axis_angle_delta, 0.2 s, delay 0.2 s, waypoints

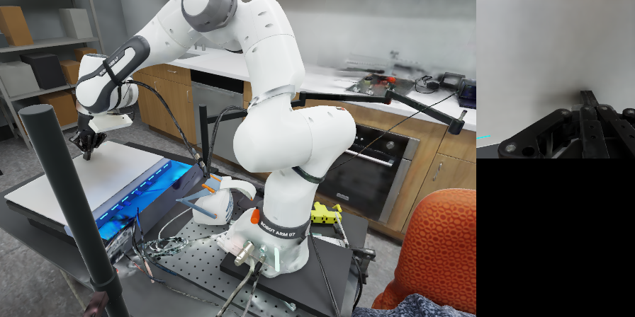R 711 19 151, 23 24 -94, -5 97 23, 1. Camera -124 478 634, 40 -75 -53, -88 -47 0

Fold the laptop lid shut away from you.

position: 0.1 1.0 -2.5; rotation: -0.76 -0.19 0.62 2.7; gripper: 0.0
